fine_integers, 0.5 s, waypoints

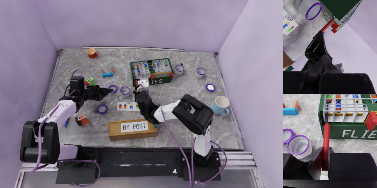R 375 5 96, 96 19 -21, 19 -98 -2, 12. L 332 159 161, 59 -59 -55, 71 6 70, 0. Camera -164 16 965, 51 -3 -86, -1 -100 2
37545,545,9590,-23350,-2085,-18855,1156,33231,15865,16098,16747,13518,1181,0

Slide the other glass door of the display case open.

37942,340,9190,-23507,-2014,-18768,0,33205,15852,16026,16739,13523,1128,0
